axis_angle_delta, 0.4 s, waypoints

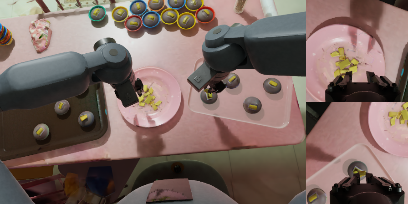R 386 -145 88, -1 1 -100, 80 60 0, 15. L 393 110 68, 0 0 -100, -31 95 0, 34. Camera 147 -23 876, 26 8 -96, -8 -99 -11

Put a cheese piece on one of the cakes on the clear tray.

right position: -0.3 -1.2 -0.5; rotation: 0.88 0.47 -0.07 0.9; gripper: 1.1
left position: 0.3 -1.4 -1.6; rotation: 0.53 0.59 -0.60 0.9; gripper: 3.4
